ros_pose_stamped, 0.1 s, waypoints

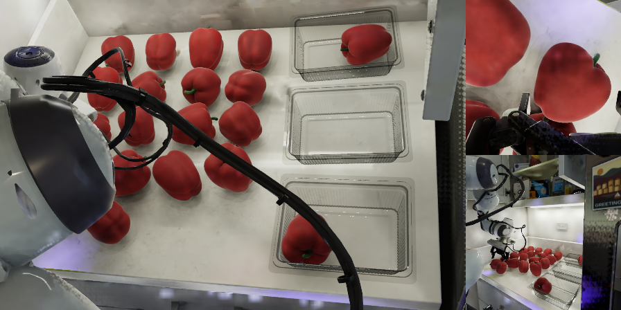R 465 309 56, -13 30 -95, -19 93 32, 87. Camera -34 -200 848, 57 18 -80, 1 -98 -21
pose: {position: {x: 0.4647, y: 0.3088, z: 0.0557}, orientation: {x: 0.102, y: -0.981, z: -0.157, w: 0.050}}
gripper: {position: 0.0874}

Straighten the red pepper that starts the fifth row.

pose: {position: {x: 0.4623, y: 0.3223, z: 0.0255}, orientation: {x: 0.096, y: -0.981, z: -0.161, w: 0.053}}
